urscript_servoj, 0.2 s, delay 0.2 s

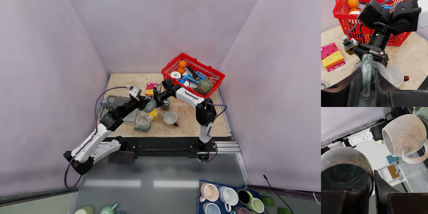R joints 36 112 91 -34 -68 51, 235 77 240, -39 87 -31, -11 -37 -92, 8. L joints -39 46 54 -14 3 -6, 233 99 350, 73 -67 -14, -66 -74 10, 19. Camera -164 18 969, 48 0 -88, -1 -100 0
servoj([0.6331, 1.9572, 1.5854, -0.5894, -1.1821, 0.8883]) # right
rq_move(230) # right
servoj([-0.6756, 0.8030, 0.9398, -0.2503, 0.0593, -0.0974]) # left
rq_move(198) # left

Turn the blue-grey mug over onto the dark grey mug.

servoj([0.6276, 1.9732, 1.6302, -0.6943, -1.1481, 0.8068]) # right
rq_move(255) # right
servoj([-0.6430, 0.7804, 0.9839, -0.3655, 0.1286, -0.0777]) # left
rq_move(61) # left
